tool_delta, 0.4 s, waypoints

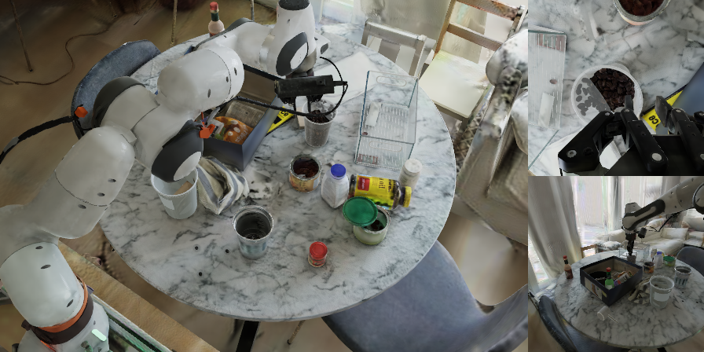R 105 1127 1024, 11 99 -1, -99 11 0, 31. Camera 1266, 0 82 58, 100 0 0

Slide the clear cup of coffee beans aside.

R496500527501498500501
